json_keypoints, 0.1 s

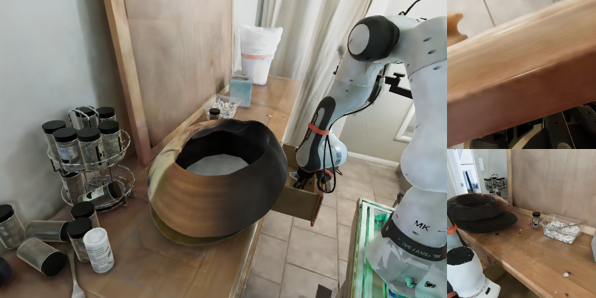R 305 -319 56, 0 0 -100, 20 98 0, 5. Camera 240 594 789, 37 -76 -53, -88 -48 6
{"arm": {"points": [304.9, -318.7, 176.4, 302.5, -331.7, 56.4, 307.4, -306.9, 56.3]}}

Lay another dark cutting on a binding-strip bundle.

{"arm": {"points": [304.1, -317.1, 178.2, 300.2, -337.0, 58.3, 308.0, -298.1, 58.1]}}
